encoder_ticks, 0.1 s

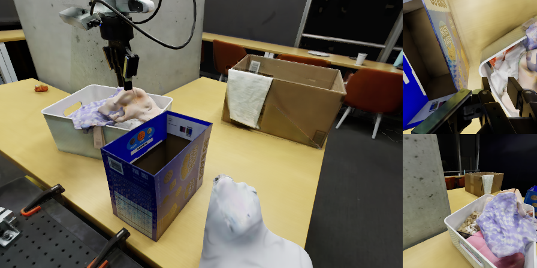R joints 12 1 -6 -120 -2 122 20, 551 55 319, 2 -2 -100, 22 97 -2, 28. Camera 173 -424 544, 72 43 -54, 55 -83 7
2184,2062,1983,683,2025,3440,2278,28

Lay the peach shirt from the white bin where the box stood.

2188,2152,2002,795,2050,3411,2123,28
